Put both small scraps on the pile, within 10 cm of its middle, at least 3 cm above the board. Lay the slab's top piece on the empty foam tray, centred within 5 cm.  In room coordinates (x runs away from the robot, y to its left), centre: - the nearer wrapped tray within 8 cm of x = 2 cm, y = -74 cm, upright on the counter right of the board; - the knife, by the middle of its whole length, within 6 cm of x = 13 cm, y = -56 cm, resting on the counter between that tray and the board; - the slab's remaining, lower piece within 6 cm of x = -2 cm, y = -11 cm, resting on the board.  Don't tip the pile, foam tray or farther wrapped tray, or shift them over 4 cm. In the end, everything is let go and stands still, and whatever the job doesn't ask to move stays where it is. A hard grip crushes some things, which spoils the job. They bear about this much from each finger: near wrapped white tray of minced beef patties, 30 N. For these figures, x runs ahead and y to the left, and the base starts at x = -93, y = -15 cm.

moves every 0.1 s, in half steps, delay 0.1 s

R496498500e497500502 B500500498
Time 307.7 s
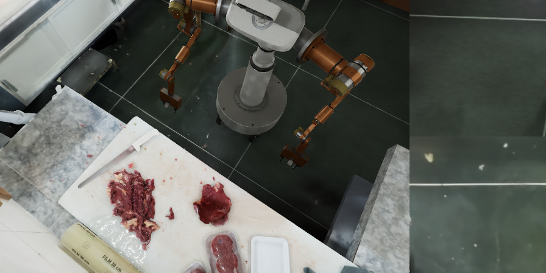C567 R434917478485597480416498554084e482810559 L636918373486597480416499554084e687802446 E500533

R487498509499502503500e489498509 L499500506
R467494507497504507500e476496518 L502500506
R449486506494504509500e461494525 L500500504
R432478505491504513500e449490532
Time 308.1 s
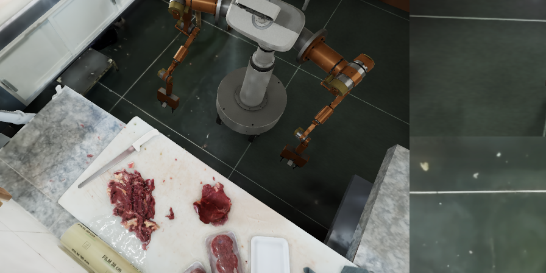C567 R426914477480595477417495555084e476809562 L636918373486597480416499554084e687802446 E500533

R419472504490504514500e435486536
R413464501488504515500e422480541
R407454500486502516500e410472545
R405446496484500515500e401464549
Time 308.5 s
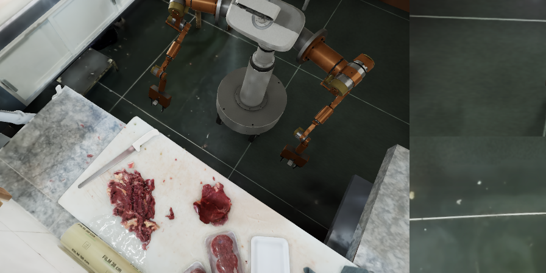C567 R407905475468590469419491557084e460805569 L636918373486597480416499554084e687802446 E500533

R407440495481498515500e394452549
R412436497480496513500e386440549
R422430497479494508500e377428545
R435430499481492503500e376416539
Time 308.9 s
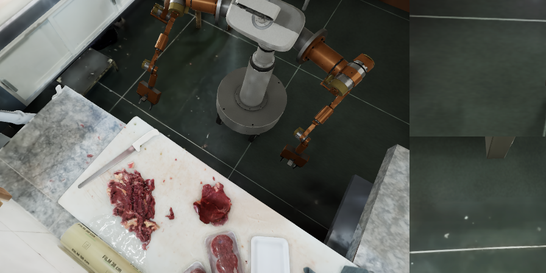C567 R391892472462581455418493557084e440796577 L636918373486597480416499554084e687802446 E500533

R444428502481490500500e371400532
R456428509483490496500e371386525
R469428518487488491500e374372514
R478432528491486487500e378360502
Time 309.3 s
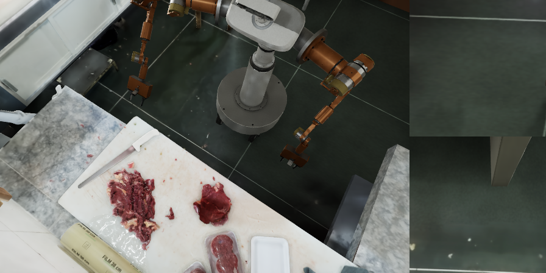C567 R381874471469573440413503549084e410770582 L636918373486597480416499554084e687802446 E500533

R484434539495488482500e385348488
R489434550500490478500e393338474
R494432561505492475500e405330459
R495432570511494472500e418326443
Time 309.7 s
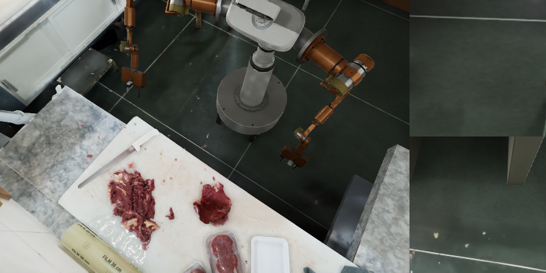C567 R380860480486576437412519543084e388737577 L636918373486597480416499554084e687802446 E500533

R493428578517498470500e432324427
R487420584522502472500e448322412
R486416590525506472500e463326398
R477406586528516473500e482332390
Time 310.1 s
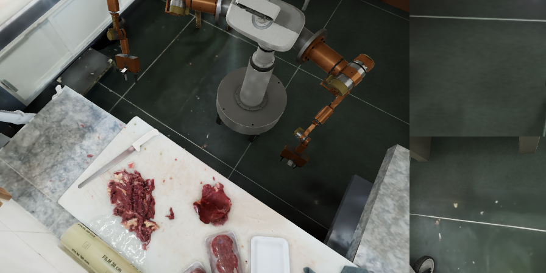C567 R379844497504586448418532547084e377701560 L636918373486597480416499554084e687802446 E500533

R475396580530518476500e500340381
R475388573530520481500e516350373
R474384564532526484500e532362368
R474380552532528487500e545376367
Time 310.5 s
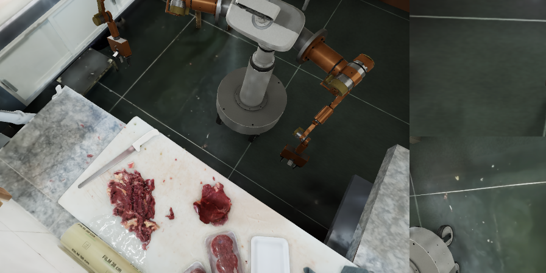C567 R375820513512594467433532567084e379669535 L636918373486597480416499554084e687802446 E500533

R475376539530528491500e558390368
R478376528527530494500e569404370
R482378516525532498500e576418373
R486382504523532502500e583432381
